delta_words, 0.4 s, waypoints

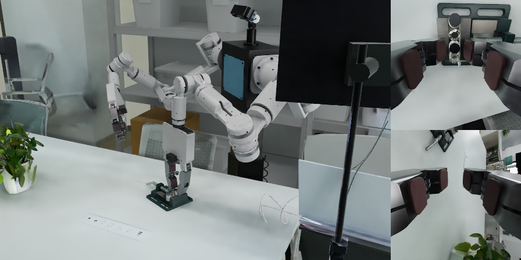R -345 692 1816, 20 51 -84, -23 -81 -54, 38. L -76 826 1548, -3 100 4, -62 -5 79, 41. Camera 885, 0 34 94, 100 0 0

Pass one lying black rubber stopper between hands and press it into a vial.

R right 0 open 1 L right 2 up 17 tipnear 2 tipright 2 close 1
